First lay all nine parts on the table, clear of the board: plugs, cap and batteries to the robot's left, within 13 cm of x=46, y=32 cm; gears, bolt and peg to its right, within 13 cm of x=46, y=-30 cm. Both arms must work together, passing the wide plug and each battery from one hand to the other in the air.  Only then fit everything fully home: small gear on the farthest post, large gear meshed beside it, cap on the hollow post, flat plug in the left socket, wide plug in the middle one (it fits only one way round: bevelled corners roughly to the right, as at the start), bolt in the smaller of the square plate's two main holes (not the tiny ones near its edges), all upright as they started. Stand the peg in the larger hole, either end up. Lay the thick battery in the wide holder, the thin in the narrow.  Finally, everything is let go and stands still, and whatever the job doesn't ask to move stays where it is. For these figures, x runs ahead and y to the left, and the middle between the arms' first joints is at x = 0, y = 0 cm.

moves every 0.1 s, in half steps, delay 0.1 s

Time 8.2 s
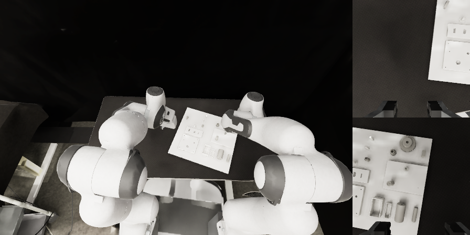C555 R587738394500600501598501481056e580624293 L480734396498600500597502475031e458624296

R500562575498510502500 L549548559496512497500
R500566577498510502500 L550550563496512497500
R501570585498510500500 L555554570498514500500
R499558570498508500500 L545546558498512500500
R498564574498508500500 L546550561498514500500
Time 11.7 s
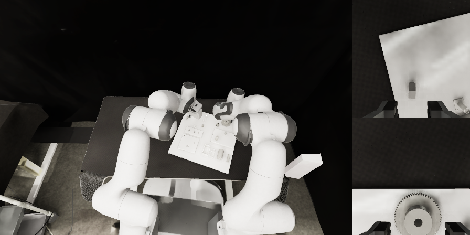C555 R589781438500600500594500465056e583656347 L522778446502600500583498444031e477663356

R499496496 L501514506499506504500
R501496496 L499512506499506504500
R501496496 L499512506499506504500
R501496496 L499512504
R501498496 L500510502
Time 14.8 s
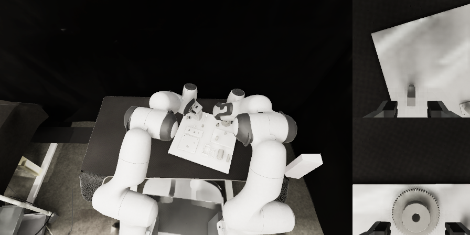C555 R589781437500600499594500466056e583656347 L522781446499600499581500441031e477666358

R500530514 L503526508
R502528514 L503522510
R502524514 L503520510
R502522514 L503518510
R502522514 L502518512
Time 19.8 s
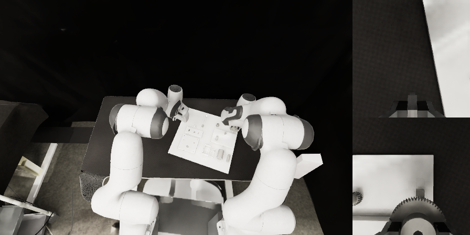C555 R600774417499600497594500467033e587643335 L496776437497600499586503449009e467652350

R536496440506500499490 L427488442503486492491
R537496438506500499490 L423488439501486492491
R539498433506500499490 L416490436501486492491
R534498444 L429490444501488492491
R536500442 L427490444503488494491
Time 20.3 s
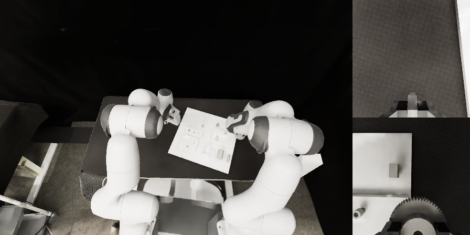C555 R606775405499600498595500468033e589639329 L482777430497600499589502455009e462647347

R538502441504500497490 L425492441503486494491
R541506435504498497490 L419494439503486494491
R535504448504500497490 L433492445503488494491
R537510447506500497490 L429496444503488494491
R537514448506500497490 L427498444505486493491
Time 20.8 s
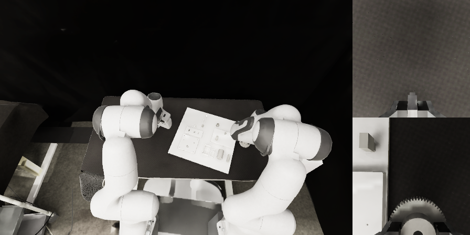C555 R612776393499600497595500468033e591637325 L469778424497600498592502461009e458644344

R539518447506498497490 L427500444505486493491
R537518452 L433500447505486495491
R529520468 L444504452505488495491
R520522485 L459508460505490495491
R514522498 L470510466505492495491
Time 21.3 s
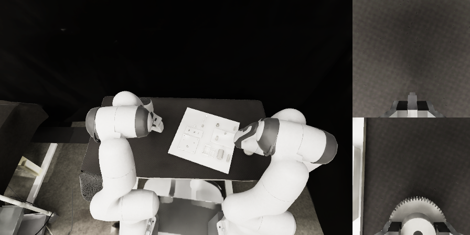C555 R616780383499600498595500469033e594636323 L457781417498600499594501466009e454643343

R511524506 L478510471503492494491
R513526508 L481510475503492496491
R513526512 L487508480503494496491
R515530512 L490512485504494497491
R514534514 L494516487505496495491
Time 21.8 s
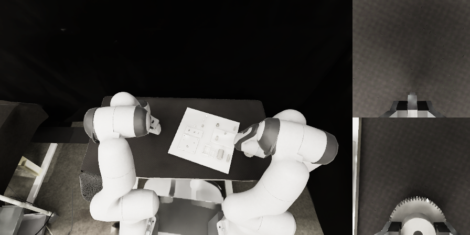C555 R616781381499600498595500469033e594637324 L454783415498600498595501468009e453643343

R512538516 L496522487505496495491
R512540516 L495526489505496495491
R512536518 L495522489503496496491
R511530520 L495518491503496496491
R511524522 L495512491503496496491
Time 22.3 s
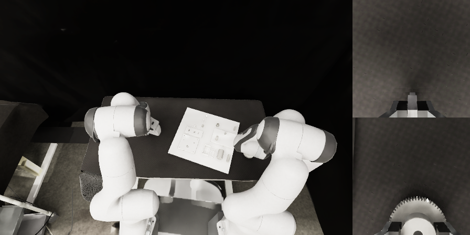C555 R616784380499600498595500469033e595638326 L454785414498600498595501468009e453644344

R513522522 L495506495504496497491
R513520524 L497506496504496497491
R511520520 L497506496504496497491
R508518515 L497506494503496496491
R507512511 L497506492
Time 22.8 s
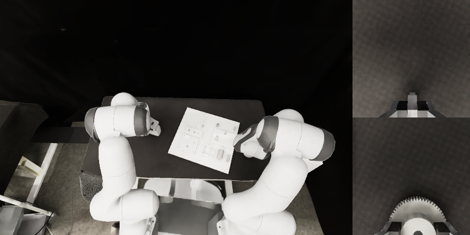C555 R617786383500600500595500469033e595639328 L454786414499600500595501469009e452644345

R503504504 L497502494
hold
hold
R501498496
R501498496 L504498501
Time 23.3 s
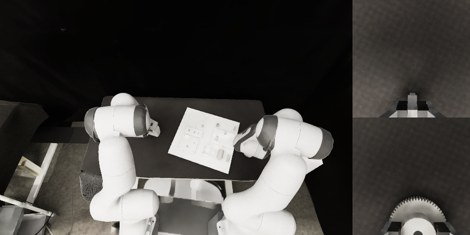C555 R618787384500600500595500469033e596641329 L453786414500600500595500470009e452645345

R501498496 L504498501
R501498496 L504498501
R500498498
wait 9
R498498498500500500525 L500498500500500500525
R496498497500500500525 L500498500500500500525
R496498497500500500525 L500498500500500500523
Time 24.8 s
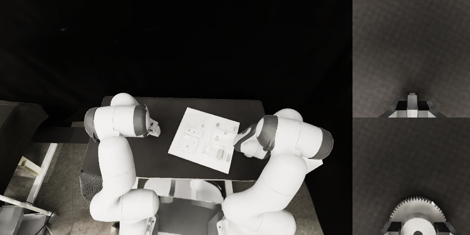C555 R618787383500600500595500469050e596641329 L453786414500600500595500469030e452645345

R496498499500500500507
R496498499
R498496500
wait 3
R500474500
R500452500
R485434518
R469420534
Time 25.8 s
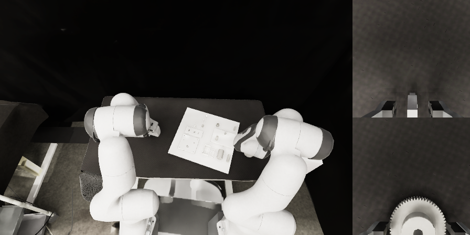C555 R618785384500600500595500469057e595639327 L453786414500600500595500469034e452645345

R465428534
R453444548
R448460558
R442474569498506500500
R458486557498506500500
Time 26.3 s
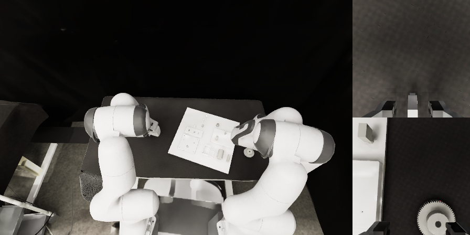C555 R609775392500600501595500470057e589635322 L453786414500600500595500469034e452645345

R458490561498506500500
R457494565498506500500
R449498576496506499500
R459504563496506499500
R456512571496504497500
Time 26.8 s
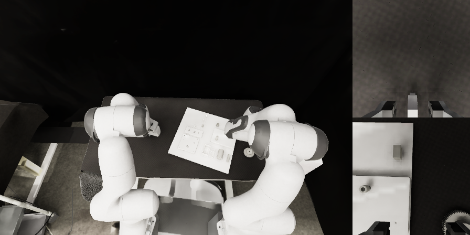C555 R600770402499600501595501469057e585635324 L453786414500600500595500469034e452645345

R454518574
R446518584496504497500
R458520569
R456520573
R456522575496504497500
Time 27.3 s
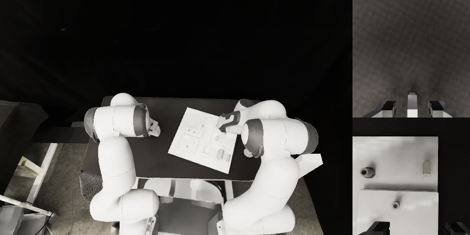C555 R590770412499600501595501468057e582638329 L453786414500600500595500469034e452645345

R448522584496506497500
R460520569496504497500
R460526571
R462530570
R465530568497504496500
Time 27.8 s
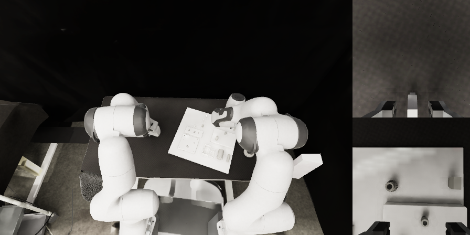C555 R581771422499600501595502467057e579643334 L453786414500600500595500469034e452645345

R465530566497504496500
R472528557499504496500
R484534544499504496500
R493536535499504496500
R498538528497504496500
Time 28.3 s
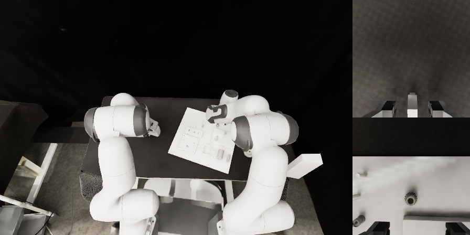C555 R575774429499600501594502467057e577647339 L453786414500600500595500469034e452645345

R501536524
R499536524
R499534524
R497534524
R499528522
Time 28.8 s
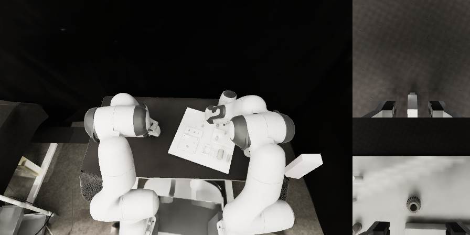C555 R574777430499600500594501467057e576650342 L453786414500600500595500469034e452645345

R501524520
R502520518
R504516519
R504514517
R502512512
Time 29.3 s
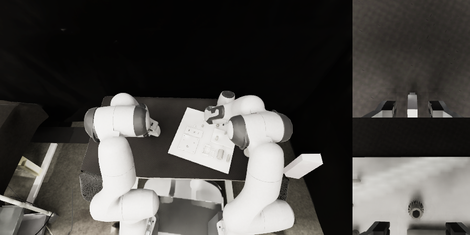C555 R574779432501600500594499466057e576652343 L453786414500600500595500469034e452645345

R503506506
R504502501
R504496499
R503494496
R501494496
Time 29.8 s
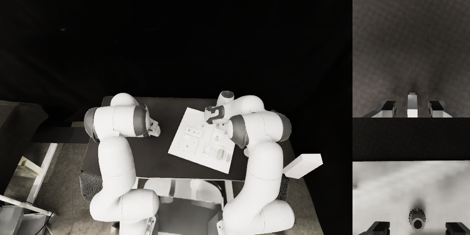C555 R574781433501600500594499465057e577654345 L453786414500600500595500469034e452645345

R499494496
R499494496
R499494496
R501494496
R501494496
R501494496
R501494496
R501494496
R501494496
R501496496
R501498496
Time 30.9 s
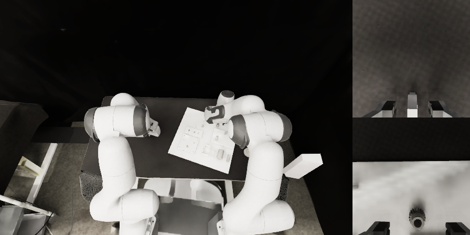C555 R574780433500600500594499465057e577653345 L453786414500600500595500469034e452644345

R501502496
R501502494
R501502496
hold
hold
hold
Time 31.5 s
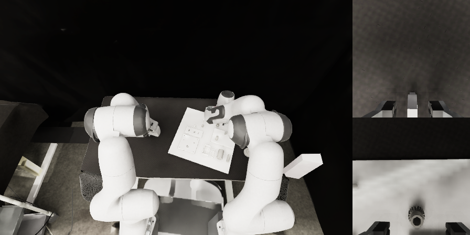C555 R574780433500600499594499465057e577653344 L453786414500600500595500469034e452644345

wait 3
R500508500502500500482
R500516500502500500482
R500520502502500500493
R499524504502500500509
R499526506
R499528508
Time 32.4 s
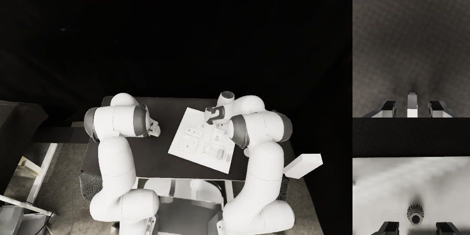C555 R574781431500600499594499465038e577653344 L453786414500600500595500469034e452644345

R499530510
R499528510
R498528512
R500528512
R500526514
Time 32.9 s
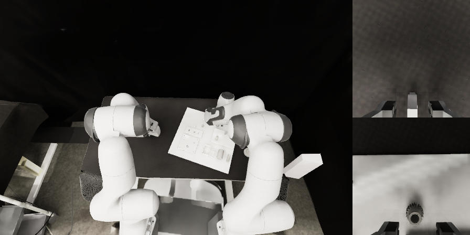C555 R574782431500600499594499465038e577653345 L453786414500600500595500469034e452644345

R500526514
R500524514
R500524514
R498522514
R498518514
R498510512
R499502510
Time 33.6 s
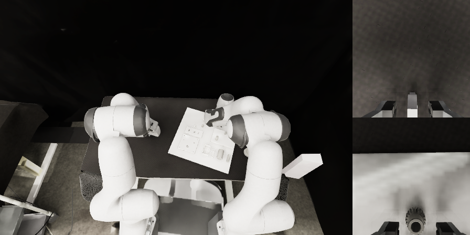C555 R574786432500600500594500465038e577655346 L453786414500600500595500469034e452644345

R499496506
R500494502
R500494498
R501496496
R501496494
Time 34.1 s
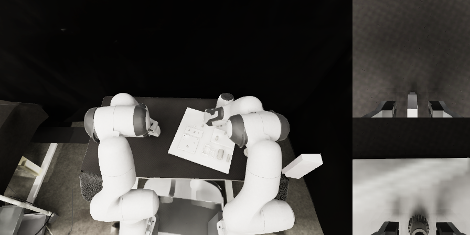C555 R574786433500600500594500465038e577656347 L453786414500600500595500469034e452644345

R501496494
R501496494
R501496494
R501496494
R501496494
R501496496
R501496496
R499496496
R498496498
R498496498
R498496498
R498496498500500500461 L500478500
R498496498500500500461 L500456500
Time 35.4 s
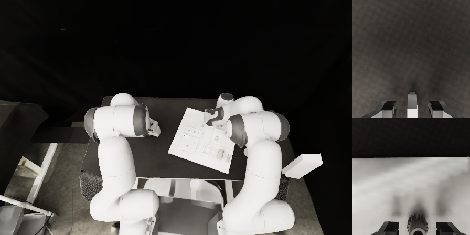C555 R574785433500600500594500465024e577656347 L453786414500600500595500469034e452644343

R499498496500500500476 L518436502
R499498496500500500485 L536422505
R501500496500500500485 L564434507
R500500498500500500485 L584452509
L598472509
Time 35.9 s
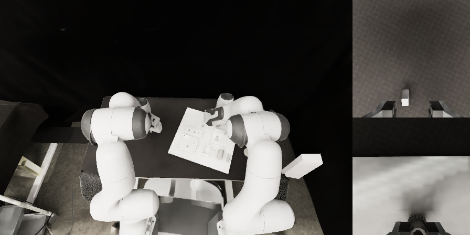C555 R574785433501600500594499465015e577655346 L459775416501600501595500467034e454639338

R500484502 L603488512
R500470502 L603494518498498502500
R502454502 L602496524
R520450487 L599496529
R537450469 L598500533
